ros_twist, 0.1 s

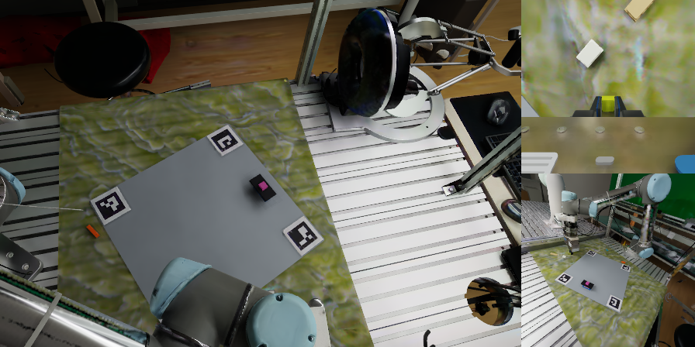R 557 -238 15, 0 1 -100, -11 -99 -1, 14. Camera 494 -272 812, 16 44 -88, 97 -22 7

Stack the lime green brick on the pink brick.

twist: {linear: {x: 0.007, y: 0.027, z: 0.095}, angular: {x: 0.01, y: 0.01, z: 0.10}}
gripper: {position: 0.000}
